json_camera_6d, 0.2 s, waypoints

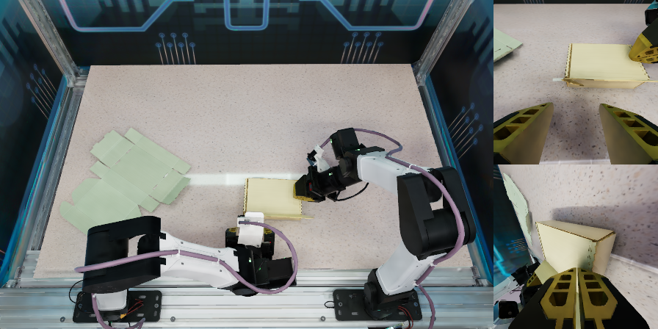R 131 79 994, -70 37 61, 71 37 60, 0. L 9 167 939, 4 -41 91, 100 3 -3, 62. Camera 951, 0 -50 -86
{"right": {"position": [0.131, 0.079, 0.994], "rotation": [0.003, -0.856, 0.517, 0.711, 0.365, 0.602], "gripper": 0.000}, "left": {"position": [0.009, 0.167, 0.939], "rotation": [0.019, -0.909, -0.415, 0.999, 0.034, -0.030], "gripper": 0.062}}

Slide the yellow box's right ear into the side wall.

{"right": {"position": [0.131, 0.079, 0.994], "rotation": [0.003, -0.856, 0.517, 0.711, 0.366, 0.601], "gripper": 0.000}, "left": {"position": [0.008, 0.169, 0.940], "rotation": [0.029, -0.909, -0.416, 0.999, 0.042, -0.020], "gripper": 0.062}}
